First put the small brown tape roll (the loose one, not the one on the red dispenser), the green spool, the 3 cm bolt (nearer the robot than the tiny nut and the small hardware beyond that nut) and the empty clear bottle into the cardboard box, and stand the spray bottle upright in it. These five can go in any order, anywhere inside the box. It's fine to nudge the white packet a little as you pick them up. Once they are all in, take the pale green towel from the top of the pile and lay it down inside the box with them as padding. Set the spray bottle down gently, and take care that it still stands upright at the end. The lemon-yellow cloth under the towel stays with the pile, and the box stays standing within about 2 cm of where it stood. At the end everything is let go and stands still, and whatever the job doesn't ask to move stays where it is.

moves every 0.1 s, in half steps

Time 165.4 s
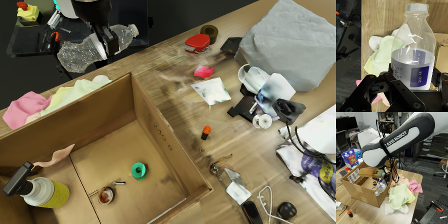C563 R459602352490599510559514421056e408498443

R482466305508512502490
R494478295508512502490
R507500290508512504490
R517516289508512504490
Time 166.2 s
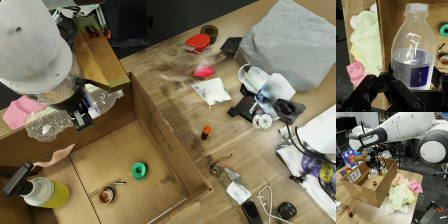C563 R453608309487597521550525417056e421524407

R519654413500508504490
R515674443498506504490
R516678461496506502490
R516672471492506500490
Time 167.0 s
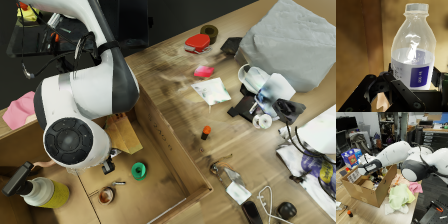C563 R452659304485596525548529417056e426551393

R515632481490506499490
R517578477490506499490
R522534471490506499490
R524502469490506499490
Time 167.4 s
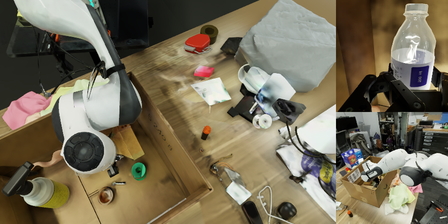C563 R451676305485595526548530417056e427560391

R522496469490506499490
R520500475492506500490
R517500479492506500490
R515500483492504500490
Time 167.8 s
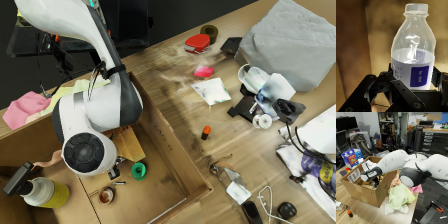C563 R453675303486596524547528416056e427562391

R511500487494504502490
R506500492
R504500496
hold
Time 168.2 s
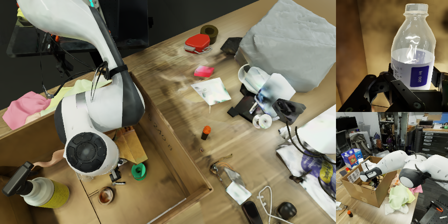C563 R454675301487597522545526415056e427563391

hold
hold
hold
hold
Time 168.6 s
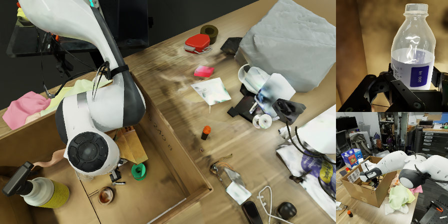C563 R454675301486597522545526415056e428563391

hold
hold
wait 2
R500498504500498498527
R500498504500498498527
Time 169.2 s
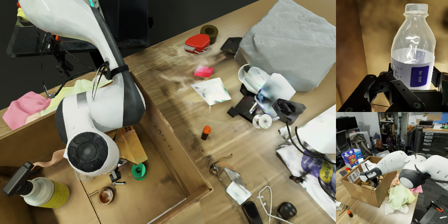C563 R454675301486597522545526415059e428563391

R500498504500498498527
R500498504502498500520
R504462496502494498512
R509424487502488496500
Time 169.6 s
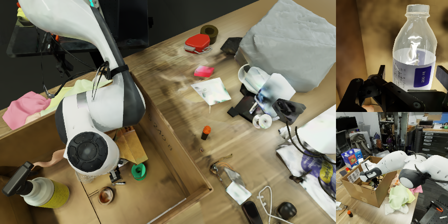C563 R454675301486597521545525415082e428563391

R515376479502472492500
R520338475505456488500
R519320481505440486500
R515318487507432484500
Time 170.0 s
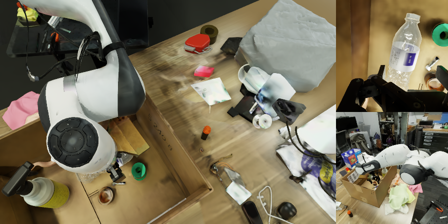C563 R459653296489598518564521426082e427555393

R506324500507426486500
R497330510509424487500
R488336527511424489500
R481338545511424491500
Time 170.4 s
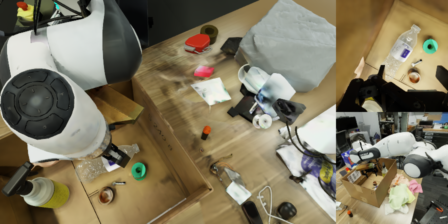C563 R461628297491598517588516455082e425543396

R469348574511426491500
R460356602512430493500
R442382635512432495500
R430402660510434495500
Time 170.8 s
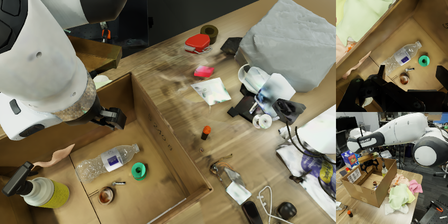C563 R460608307491598519599511488082e420526405

R417440677506434494500
R411470687500432492500
R402518696499430490495
R395566710498426492500
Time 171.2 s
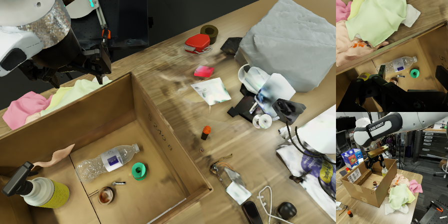C563 R453595323495599511598502519080e411507424

R395622714498424494500
R397662714500422494500
R408690695498422494500
R422692666494422492500
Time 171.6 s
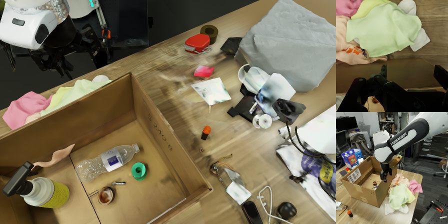C563 R443610343496600507586499550077e404497441

R447670609489428489500
R468644560485436489500
R485586523488456493500
R494540500492472496500
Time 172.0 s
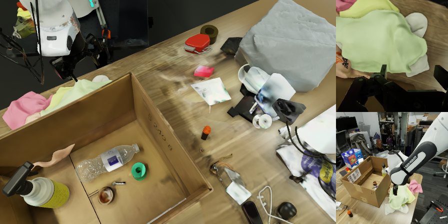C563 R437636360499600503567498574077e403497443

R499506484494484498500
R501490476494490498500
R501488478494494498500
R501488480496494500500
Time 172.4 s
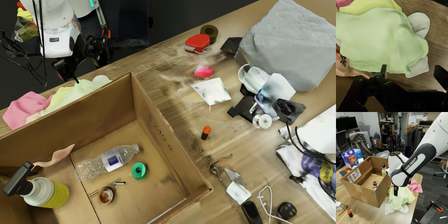C563 R436639359500600502563499578077e404497442

R501490484
R501490488
R502494492
R502496498
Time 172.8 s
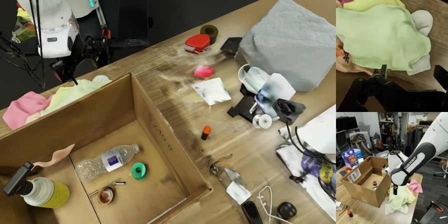C563 R436637357501600500562499579077e404497442

hold
hold
R498500504
R496500504
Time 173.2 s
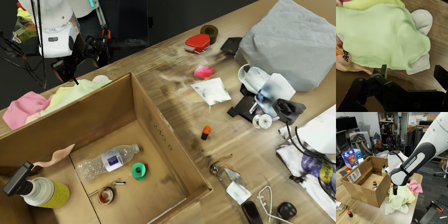C563 R437637357501600500561499579077e404497442

R496500502
hold
hold
hold
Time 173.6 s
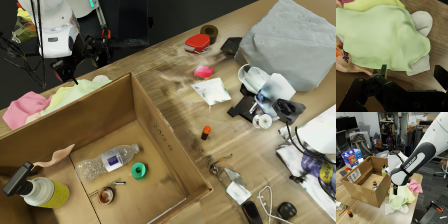C563 R436637358500600501561499579077e404497441

hold
R498534500
R498568500
R496602500500498500500
R498626500
R498630500498498498500
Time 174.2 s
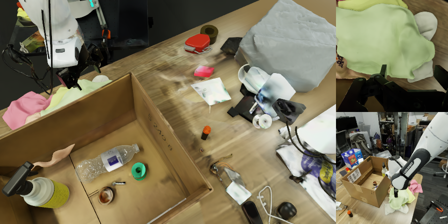C563 R436648358499600502559499580077e405500434

R500626498
R500606496
R500590492
R501560488
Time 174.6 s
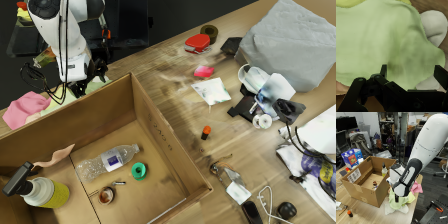C563 R436663359500600502558498581077e408506423

R501536486496502500500
R501518488
R501510490
R500508492
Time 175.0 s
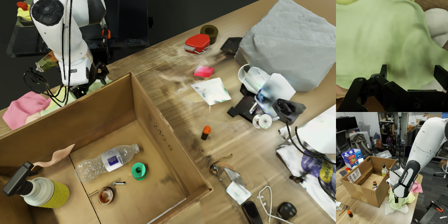C563 R436665359500600502558498581077e409508420

R500508494
R500508496498502500460
R502508500500500500460
R502506500500500500460
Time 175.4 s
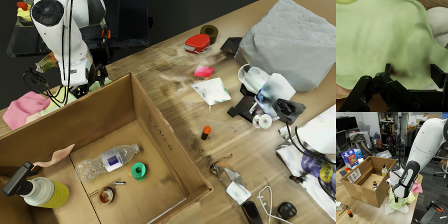C563 R436666358500600501559499581061e409509419

R502502500500500500460
R502500498500500500460
R502498498500500500460
R500498498500500500460
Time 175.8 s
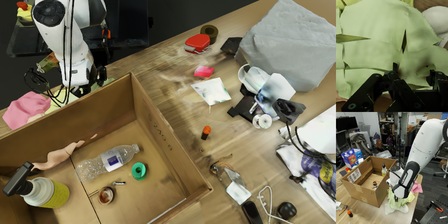C563 R436666358500600501559499581043e410509419

R500498500500500500460
R496478504500500500460
R494456508
R489422515
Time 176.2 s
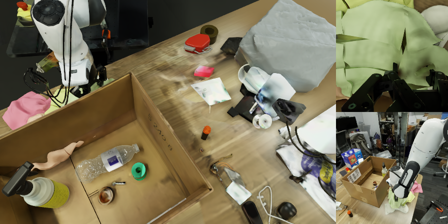C563 R436666358500600500559500581043e409509420

R484390525
R482374535
R481370543
R483404543
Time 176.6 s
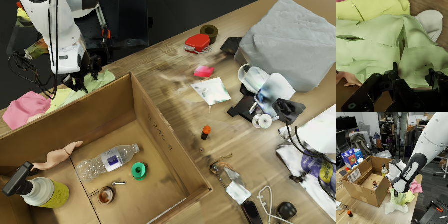C563 R435650358499600499560501580042e406502431

R486440539
R486470533
R490488527504496498490
R491494523504496498490
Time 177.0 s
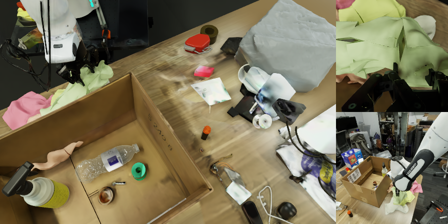C563 R434646360499600499560501580042e404499437

R493492516
R495490510
R500490504
R502494502
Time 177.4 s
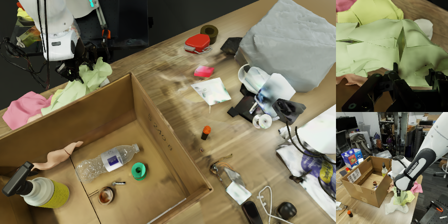C563 R433645362500600501559500581042e404498439

R502498500
hold
hold
hold
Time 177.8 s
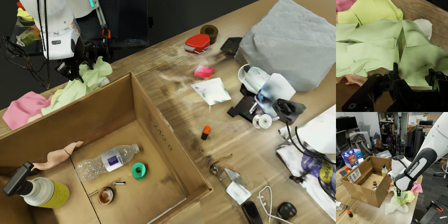C563 R433645362500600500559500581042e403498440

hold
hold
hold
hold
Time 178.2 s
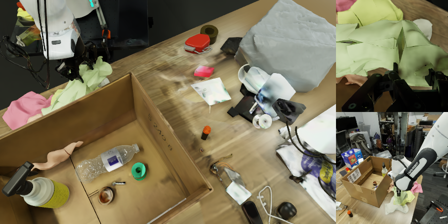C563 R433645362500600500559500581042e403498440

hold
hold
hold
hold
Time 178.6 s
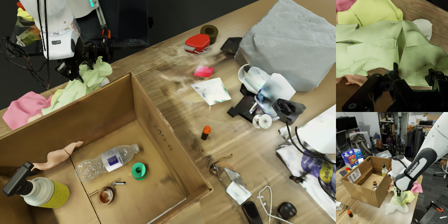C563 R433645362500600500559500581042e403498440

hold
hold
hold
R500500496
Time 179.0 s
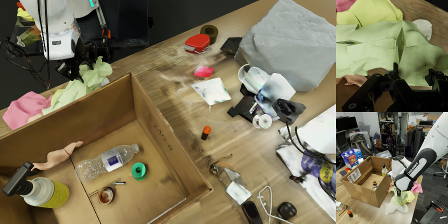C563 R433645363500600501559500581042e404498440

R500500496
R500498496
R502460498
R504420502
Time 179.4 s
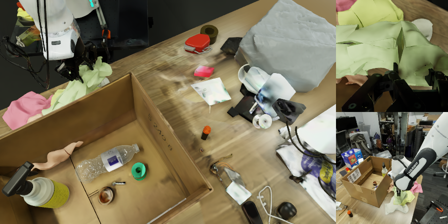C563 R433644362500600501559500581042e403497441

R505368510
R507326518500496500490
R511300525500490498490
R512292529500486498490
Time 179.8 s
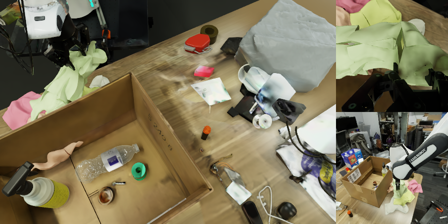C563 R434622361499600501558499581042e400494455

R514296527500480498490
R515304519500476498490
R524312503500466498490
R529320488502460498490
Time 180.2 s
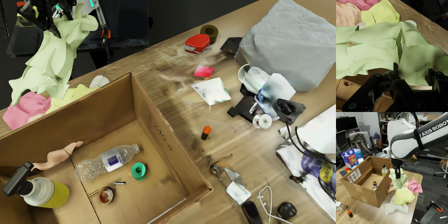C563 R436593362500600500548500588042e396493469

R543336458504448498490
R554354431506440496490
R568392398506432496490
R580428371508428498490
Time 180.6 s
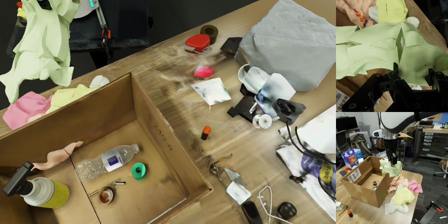C563 R442571356501600499525501597042e396493468

R591476347510428499490
R598510336510430501490
R598542330508436500490
R598560330508440500490
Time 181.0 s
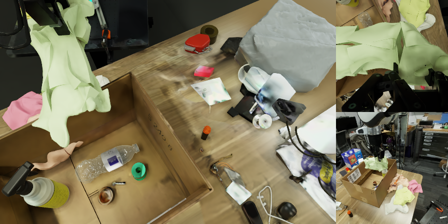C563 R456569333502600501486499599042e406498442

R594576335506446502490
R592584341504450502490
R589598349502454502490
R585606355502458504490
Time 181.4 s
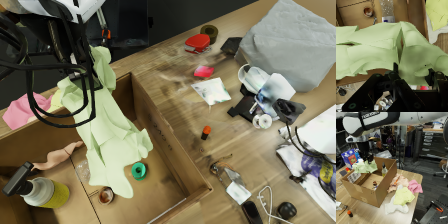C563 R469582312503600504463497593042e416512418

R578622366502462504490
R576634374500466504490
R564650394498470502490
R555662411498474502490
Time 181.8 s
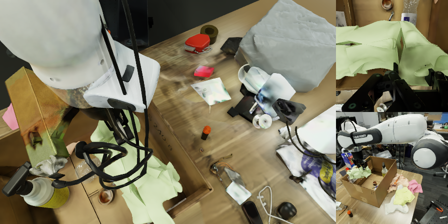C563 R479602297502600506448496586042e424533401

R533672444498478502490
R522678463494482500490
R496678500494486502490
R474668532496490502490
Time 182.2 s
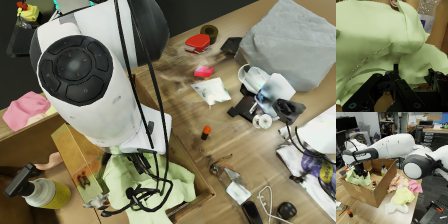C563 R481630292501600505442496582041e427547395

R456650559498492502490
R447634583498492500490
R443604589500494502490
R442578591500494502490
